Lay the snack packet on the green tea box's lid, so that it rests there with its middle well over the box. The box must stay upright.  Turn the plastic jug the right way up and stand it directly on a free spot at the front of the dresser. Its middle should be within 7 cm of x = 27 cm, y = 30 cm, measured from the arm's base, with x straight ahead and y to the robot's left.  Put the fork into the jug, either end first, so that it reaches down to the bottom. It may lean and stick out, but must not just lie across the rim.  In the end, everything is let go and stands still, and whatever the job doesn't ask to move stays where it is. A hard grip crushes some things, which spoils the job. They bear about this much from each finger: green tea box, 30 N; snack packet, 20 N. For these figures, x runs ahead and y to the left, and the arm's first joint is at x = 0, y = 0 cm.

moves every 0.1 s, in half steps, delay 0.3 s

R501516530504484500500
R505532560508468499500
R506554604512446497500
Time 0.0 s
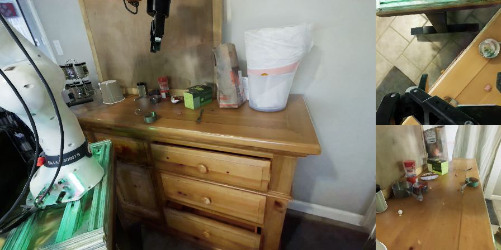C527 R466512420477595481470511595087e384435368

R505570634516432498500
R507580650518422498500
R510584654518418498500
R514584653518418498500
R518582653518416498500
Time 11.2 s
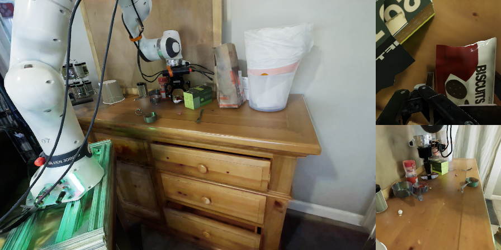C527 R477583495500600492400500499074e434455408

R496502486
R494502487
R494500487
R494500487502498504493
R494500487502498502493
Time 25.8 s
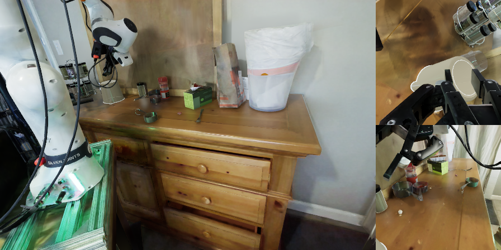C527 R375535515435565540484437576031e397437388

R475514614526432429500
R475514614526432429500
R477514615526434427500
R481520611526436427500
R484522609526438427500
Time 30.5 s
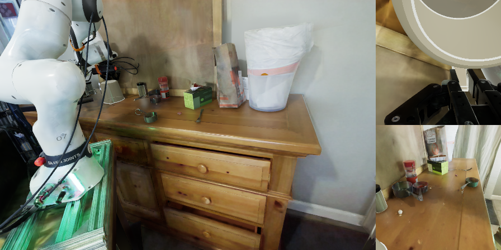C527 R365565562497591541400500492017e400464431

R505480491
R516458480
R527436469
R537418457
R543412441
R539426435494498501490
R531442434492496499490
R517464442492496499490
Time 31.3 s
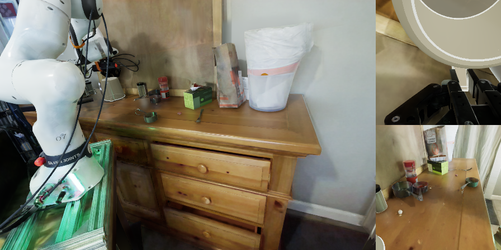C527 R369557562497590543400500493017e401461429

R508482449492496499490
R503492455492496499490
R501494460492496499490
R502492464492496501490
R502488466494496501490
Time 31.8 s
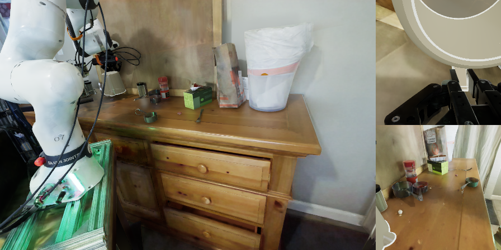C527 R373550559497590543400500494017e403456423

R505488471494496499490
R505490477
R503494488
R500498496
hold
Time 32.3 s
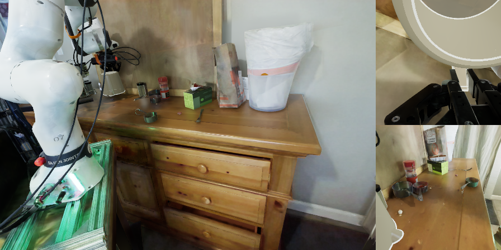C527 R373550555497591541400500492017e403454421

R498504504
R499504506
R499502506
R499502506
R499502506
R499502506
R499502506
R499502506
R499502506
R499502506
R499502506
R499500506
R499498506
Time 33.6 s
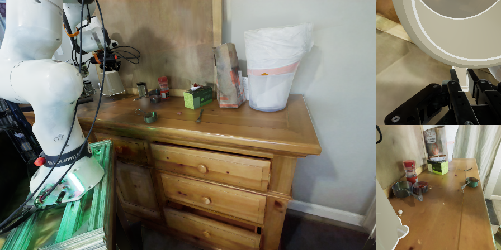C527 R373549553497592540400500492017e403453420

R499498506
R498498504
hold
hold
hold
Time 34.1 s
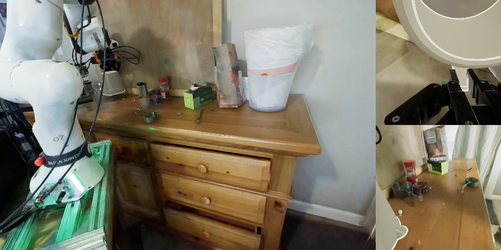C527 R373549554497592540400500492017e403453420

hold
R532496480500514500490
R566494460500530500490
R615488428500552500490
R649482398502568498490
R668474370502576498490
R672468351502580496490
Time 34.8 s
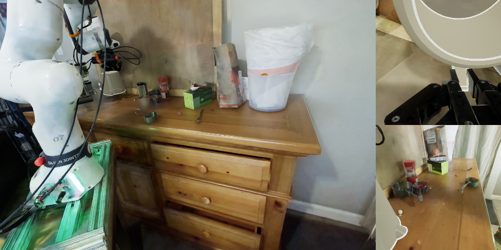C527 R379550553499592540400499502017e403451418

R667468340504580496490
R662472332501580494490
R657476325501580494490
R652478319501580494490
R648480316501580494490
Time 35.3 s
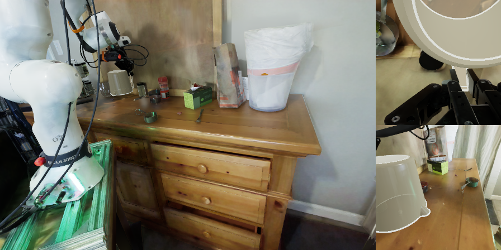C527 R409547535517592535412498547017e403443404

R643482312499580494490
R635484307499582494490
R629486306501582494490
R622488303501582494490
R616490301501582494490
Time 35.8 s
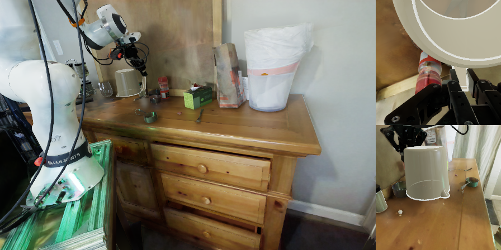C527 R437545507531592522444499583017e400437387

R609492298501584492490
R603494297501584492490
R595498294501586492490
R589500292501586494490
R581504291501590494490
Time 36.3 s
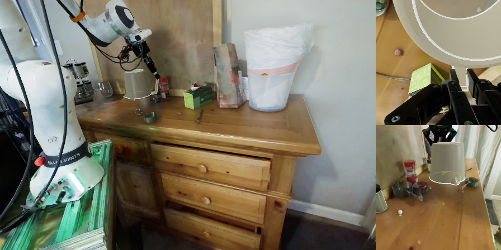C527 R460544476538593502492501600017e396435374

R574506290501592494490
R564510291499596494490
R556514292499598494490
R547520299499598494490
R540524306499600494490
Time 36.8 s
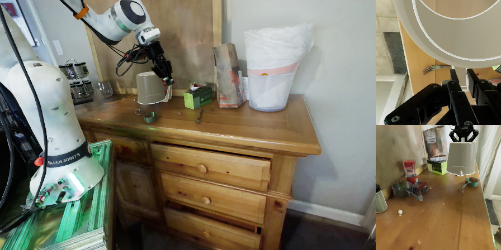C527 R477546441534592481546501589017e392435367

R528542340499584494490
R516558375499568494490
R503574423498542496490
R497584458498524496490
R497576478497512494490
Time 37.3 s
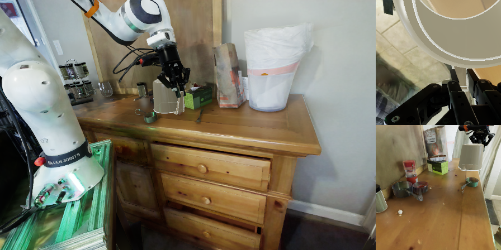C527 R487551409519592466586501551017e392435366

R498562484497508494490
R498542484499506494490
R500528484499506494490
R500516484499504494490
R500510484499504494490
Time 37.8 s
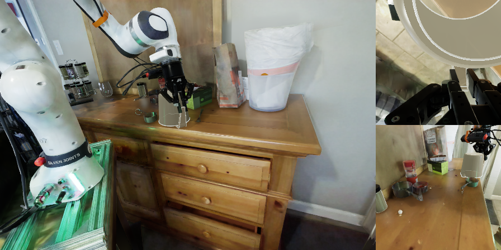C527 R486563406515592463590502543017e398434370

R498506484499504494490
R498506484499504494490
R498506484499504494490
R498506484499504494490
R498504486500504496528
R497502490500502496528
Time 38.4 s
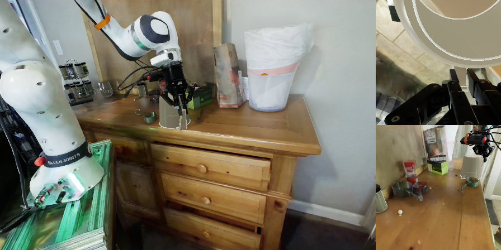C527 R487564405516592463590502543017e399435371

R497500492500502498527
R495498495500500498518
R498496498500500500508
R498494500
R500496500
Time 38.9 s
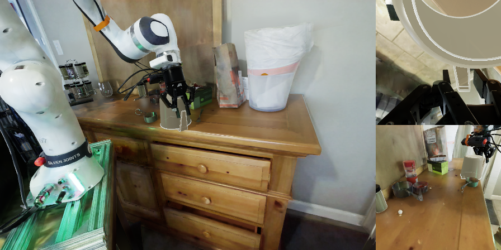C527 R487565404517591463591500541045e399435371

hold
hold
hold
hold
R498500502517500508500
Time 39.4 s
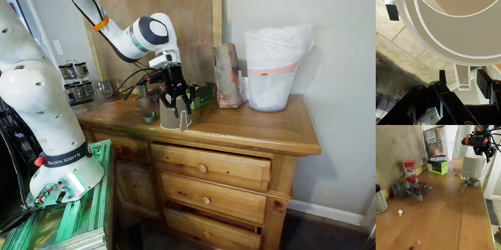C527 R487565404517591463591500541045e398435370

R496502502536500516500
R496502504562500527500
R498500502578498533500
R498498504589498536500
R497498510593498536500
R496500517595498535500
R496504521593498538500
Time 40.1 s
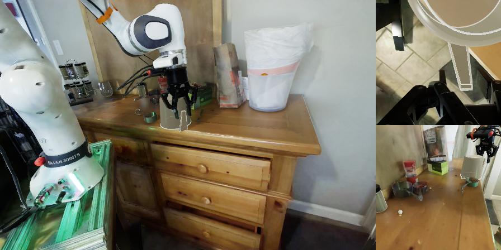C527 R486566403500600497592501540045e398435365

R503504522593496538500
R516506520591496538500
R530512513589496536500
R539522506585496536500
R544534499583496537500
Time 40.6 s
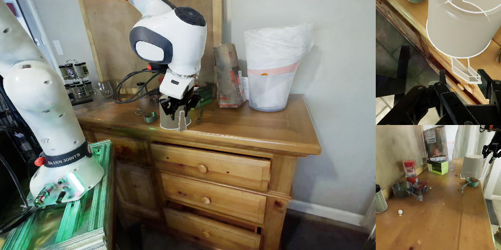C527 R481564405477579557592499539045e408437361

R546546495583496539500
R543554493583496539500
R538558494583496539500
R534556494581496537500
R532550494577496535500
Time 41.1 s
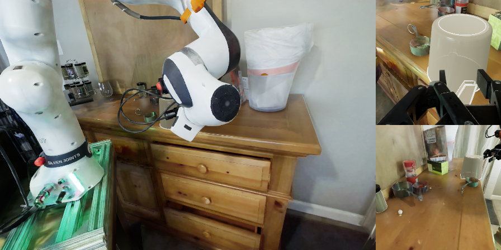C527 R482562407464527589593498538045e440450373

R531542492570498530500
R531536492564498527500
R529530491551498520500
R527526491538498514500
R523520491523498507500
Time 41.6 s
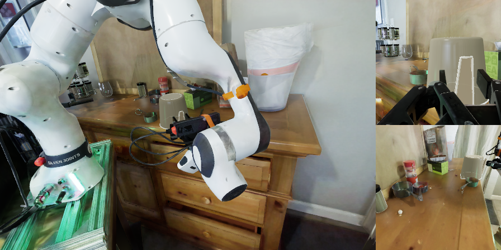C527 R483567407464475590593501537045e468478371

R521516493513498505500
R520512496506498501500
R518510496
R516512496
R514514496
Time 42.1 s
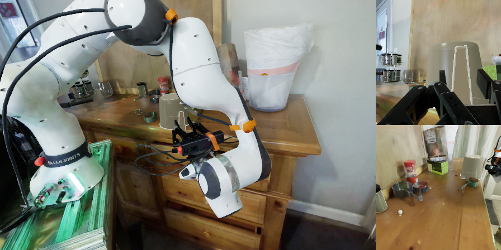C527 R484569406465459584592500538045e474492367

R512514499
R508512499
R504508500
R502504500
R502498500
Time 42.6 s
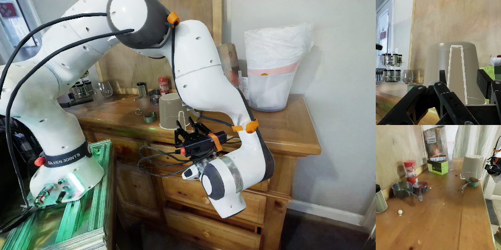C527 R486570406465458584592499539045e475494367

R502496500
R502496500
R502496500
R500496500
R500496500
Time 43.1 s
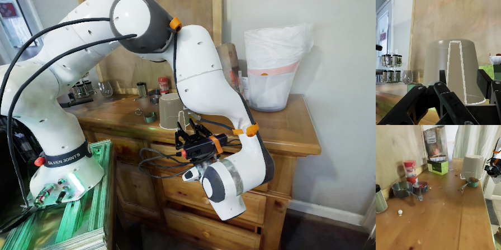C527 R486571406465457583592500539045e475495367

R500496500
R495492505
R487488510500502500500
R482484516
R476480523
R477482527
R479484527
R483488524
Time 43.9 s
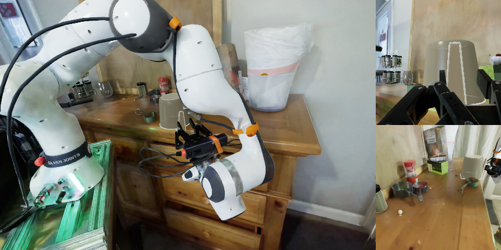C527 R486570406466457583592501539045e475495367

R486492520
R488496516496504496500
R487498514496504496500
R487500514496504496460
R487502512496502496460
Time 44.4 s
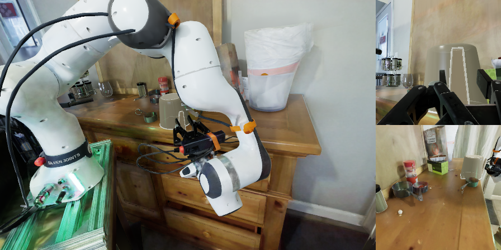C527 R485568408466456583592501539045e475493368

R489502511498502496460
R491500509498502496469
R495500507500500496478
R496502502500500496478
R500488500500500498478
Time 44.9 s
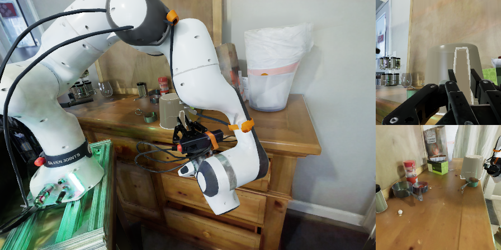C527 R483568409467457584593501538022e474491369

R500476498
R500450496
R500426496
R500406496
R500394496
